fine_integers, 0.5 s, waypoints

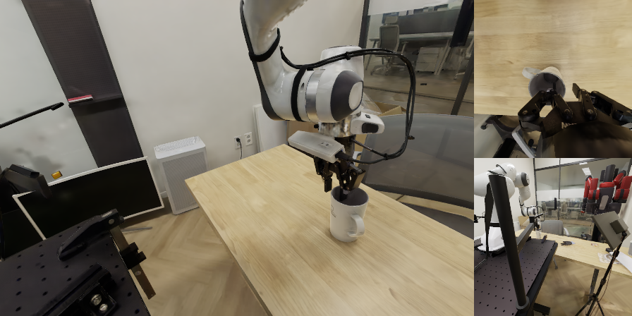R 650 57 110, -2 -7 -100, 23 97 -7, 43. Camera 166 -172 502, 54 70 -47, 75 -65 -11
65018,5747,10958,-3664,-31098,1048,4279

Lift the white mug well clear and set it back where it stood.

64979,6272,21837,-3715,-31090,1037,8416
